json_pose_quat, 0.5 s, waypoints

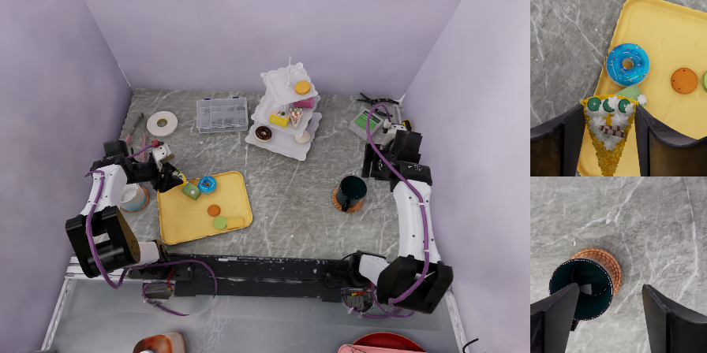R 292 -344 173, 64 -2 -77, -4 -100 -1, 63. L 271 275 123, 44 -74 -50, -84 -53 4, 44. Camera -161 -13 972, 46 1 -89, 4 -100 1
{"right": {"position": [0.292, -0.344, 0.173], "rotation": [0.004, 0.939, -0.021, 0.342], "gripper": 0.063}, "left": {"position": [0.271, 0.275, 0.123], "rotation": [0.257, 0.765, -0.409, 0.427], "gripper": 0.044}}

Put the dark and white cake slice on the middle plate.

{"right": {"gripper": 0.062}, "left": {"position": [0.431, 0.155, 0.190], "rotation": [0.359, 0.689, -0.397, 0.488], "gripper": 0.028}}
